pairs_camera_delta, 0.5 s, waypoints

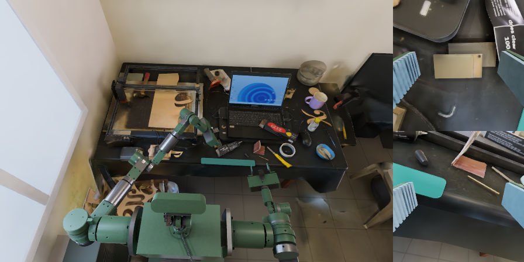R 361 207 1288, 4 -59 81, 96 -20 -19, 86. L 114 46 1349, 45 35 82, 31 80 -51, 78. Camera 1214, 2 -54 -84

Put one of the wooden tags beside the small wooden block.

R: position x=+0 y=+0 z=+0 rotation rx=+0.0 ry=+0.0 rz=+0.0 | L: position x=-5 y=+21 z=+37 rotation rx=+1.3 ry=+2.0 rz=-2.0 grip=+1
